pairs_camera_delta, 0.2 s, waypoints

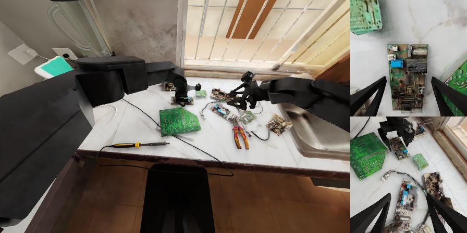R 269 -90 465, -56 -1 83, 49 -81 32, 68. L 50 -104 610, 19 50 84, -4 86 -50, 85. Base. Camera 492, 0 -50 -87

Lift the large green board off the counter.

R: position x=+0 y=+0 z=+0 rotation rx=-0.1 ry=+0.1 rz=+0.0 grip=+1 | L: position x=+10 y=-4 z=-24 grip=+1 | base forward=+0 left=+0 turn_left=+0.0
